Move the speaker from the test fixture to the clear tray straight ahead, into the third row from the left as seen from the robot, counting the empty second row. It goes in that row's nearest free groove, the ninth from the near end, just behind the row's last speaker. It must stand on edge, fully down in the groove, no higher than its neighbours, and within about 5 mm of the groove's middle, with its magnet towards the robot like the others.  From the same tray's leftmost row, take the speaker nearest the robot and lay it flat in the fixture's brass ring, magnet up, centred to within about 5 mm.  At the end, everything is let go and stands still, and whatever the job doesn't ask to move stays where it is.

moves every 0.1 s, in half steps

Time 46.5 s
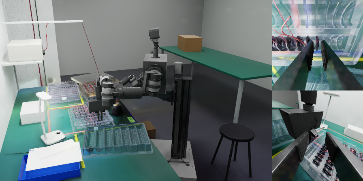C520 R445670678441530425420483557033e497670799 L437705651500600500594500535014e462618590 E500510

hold
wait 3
L500500500500500500495
L500500500500500500495
L500500500500500500495
L500500500500500500495
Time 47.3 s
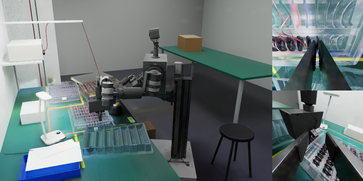C520 R445670678441530425420483557033e497670799 L437705651500600500594500534003e462618590 E500510

hold
hold
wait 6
L500452500
L500406500
L498436500
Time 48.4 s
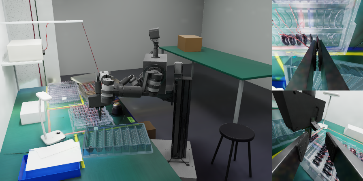C520 R445670678441530425420483557033e497670799 L437695651500600501594500535002e462613589 E500510

L500482500
hold
hold
L505500506503496494500e498504500
L518502520514488480500e498520498
L533498541526478465500e499538492
